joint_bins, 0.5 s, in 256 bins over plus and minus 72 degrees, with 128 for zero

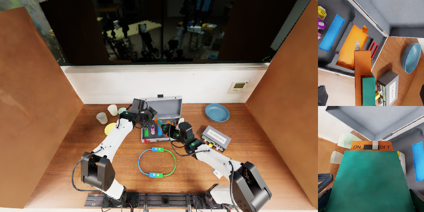R joints 30 79 44 12 -9 51, 356 -9 198, 69 60 -41, 10 -64 -76, 71. L joints -17 92 84 -41 18 -67, 402 77 239, 50 -48 -72, 49 -53 69, 90. Camera -75 20 878, 68 2 -74, 1 -100 -2

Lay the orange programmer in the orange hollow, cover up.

143 147 127 147 168 90 81 118 159 168 101 107 153 243
